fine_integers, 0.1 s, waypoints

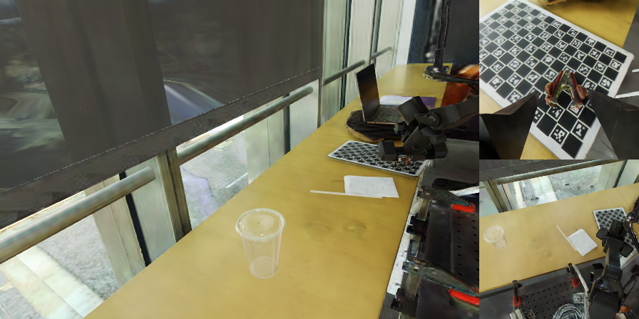R 447 -399 33, 33 -56 -76, -86 -51 1, 65. Camera 353 596 473, 56 -72 -41, -81 -58 -9
44651,-39900,3328,23174,-13158,8430,6519

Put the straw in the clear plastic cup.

44306,-37690,6328,24133,-12113,8291,2074
